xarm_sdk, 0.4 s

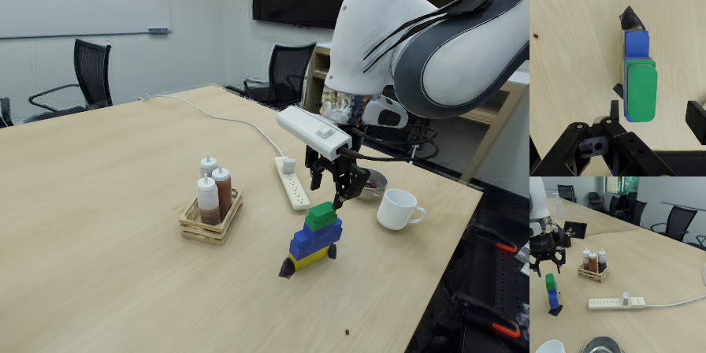R 499 210 181, 1 3 -100, 93 -37 0, 64. Camera 356 613 505, 49 -66 -57, -79 -62 4
arm.set_servo_cartesian([498.8, 210.4, 180.6, 179.8, -1.8, 68.3])
arm.set_gripper_position(616)

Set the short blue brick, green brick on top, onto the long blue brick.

arm.set_servo_cartesian([489.2, 203.4, 210.0, 180.1, 0.1, 68.3])
arm.set_gripper_position(623)
